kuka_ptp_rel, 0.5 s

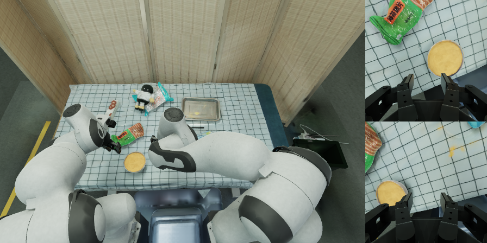R joints 36 -15 7 -155 14 148 6, 312 52 184, 4 18 -98, -33 -93 -18, 46. L joints 15 -29 -2 -165 -15 131 -4, 316 292 177, -1 -19 -98, -30 -94 18, 46. Camera -110 -26 1099, 54 -1 -84, -1 -100 1

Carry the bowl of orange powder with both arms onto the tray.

R: PTP_REL {A1 1.98, A2 12.82, A3 3.30, A4 7.30, A5 2.96, A6 6.23, A7 -12.06}
R: GRIP(39.9)
L: PTP_REL {A1 -0.11, A2 7.05, A3 -0.24, A4 -2.19, A5 -6.43, A6 9.15, A7 -5.01}
L: GRIP(41.8)
